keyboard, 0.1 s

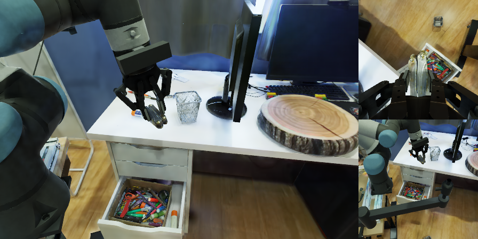R -59 250 398, 22 98 2, -85 20 -49, 31. Camera 490, 1 57 82, 100 -1 0

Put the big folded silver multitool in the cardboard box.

> a1 f1 s2 x31
